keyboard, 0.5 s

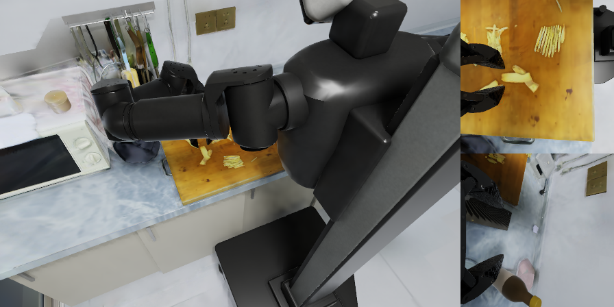R 426 650 949, -48 58 66, 80 -1 59, 92. L -107 811 710, 0 100 0, -93 0 -37, 34. Camera 865, 0 77 63, 100 0 0

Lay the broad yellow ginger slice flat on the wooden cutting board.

L> d1 f6 s3 z2
